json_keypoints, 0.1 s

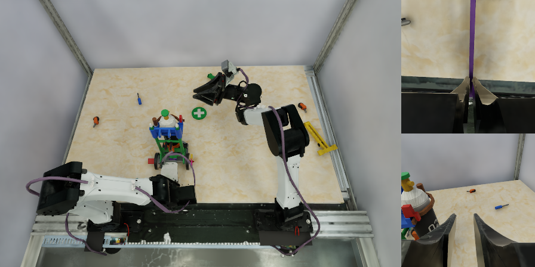R 414 -1 241, 8 96 26, 99 -5 -13, 23. L 86 105 29, 48 4 -87, 2 -100 -4, 5. Camera -158 -46 946, 49 4 -87, 1 -100 -4
{"right": {"points": [404.1, -116.3, 210.3, 392.4, 0.3, 244.1, 435.4, -1.9, 238.6]}, "left": {"points": [27.7, 99.2, 134.0, 86.1, 92.3, 28.7, 85.5, 117.0, 29.7]}}

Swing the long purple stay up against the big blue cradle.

{"right": {"points": [404.1, -116.3, 210.3, 393.0, 0.2, 244.0, 434.8, -1.9, 238.7]}, "left": {"points": [36.7, 98.0, 152.8, 97.5, 90.1, 49.2, 97.2, 110.1, 49.4]}}
